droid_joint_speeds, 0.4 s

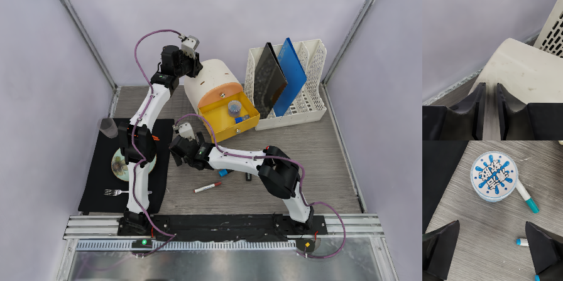R joints 64 118 91 -23 30 29, 287 129 89, 69 28 -67, 41 -91 3, 87. L joints -16 128 125 -12 18 5, 614 81 268, 79 -55 -26, -57 -82 1, 15. Camera -160 8 963, 50 3 -87, 0 -100 -3

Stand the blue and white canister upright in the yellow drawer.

[-0.11, 0.43, 0.31, 0.08, -0.03, -0.05, 0.00, 0.00, 0.00, 0.00, 0.00, 0.00, 0.00, 0.84]
